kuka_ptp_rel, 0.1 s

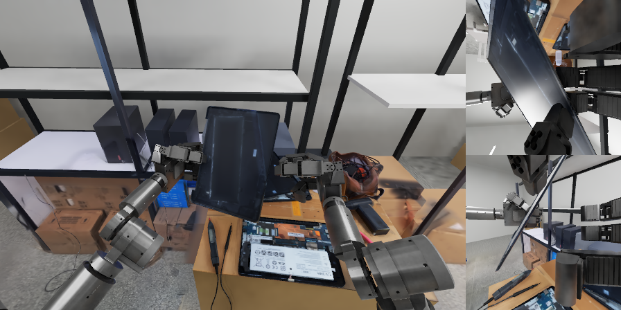R joints -89 108 -154 128 103 83 107, 493 -130 282, 37 93 -5, -73 32 60, 65, tips -59 -54 144, -76 -128 142, -53 -149 141, -6 -90 64. L joints -112 -90 -57 93 -157 31 -118, 563 59 270, -19 -97 15, 83 -24 -50, 0, tips -57 100 107, -54 107 107, -24 108 102, -11 105 33. Torso joints 257. Base. Camera 54 1 646, 81 0 -58, 0 -100 0

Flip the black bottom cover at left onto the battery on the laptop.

R: PTP_REL {A1 -0.02, A2 0.38, A3 -0.43, A4 -0.29, A5 -0.41, A6 0.18, A7 0.04}
R: GRIP(68.1)
